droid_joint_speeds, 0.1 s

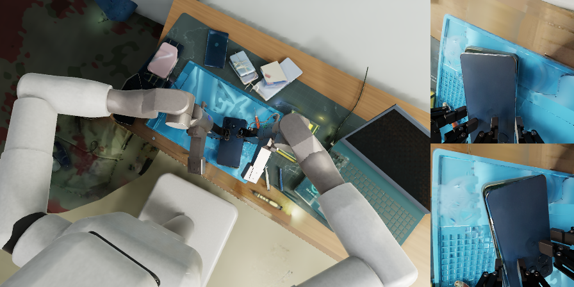R joints 92 38 -113 -86 -19 -44 38, 429 -79 31, -2 39 -92, -6 92 39, 20. L joints -76 33 92 -99 15 -6 -59, 399 -17 34, 11 -38 -92, -27 88 -39, 22. Camera 220 -79 892, 17 8 -98, 44 -90 0

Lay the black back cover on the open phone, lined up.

[0.03, 0.00, -0.03, -0.04, 0.09, 0.09, 0.10, 0.73, 0.00, -0.02, 0.01, 0.00, 0.00, 0.02, 0.00, 0.72]
